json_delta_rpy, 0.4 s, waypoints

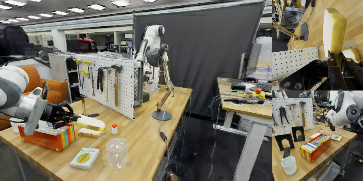R 495 46 167, 74 -47 -48, -43 23 -88, 10. Camera 141 -463 486, 83 46 -30, 49 -87 1

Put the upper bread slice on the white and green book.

{"arm": {"position": {"x": -61.7, "y": -25.2, "z": -23.6}, "rotation": {"roll": 1.9, "pitch": -0.8, "yaw": 9.6}, "grip": 0.00}}
